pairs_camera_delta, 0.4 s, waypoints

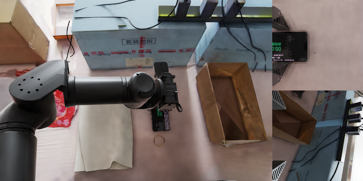R 480 51 501, -35 -48 81, 91 -39 16, 108. L 96 71 778, -4 36 93, 100 -3 5, 74. Camera 762, 0 -36 -93

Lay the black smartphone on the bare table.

L: position x=+0 y=+1 z=+0 rotation rx=+0.0 ry=-0.1 rz=-0.2 grip=+12
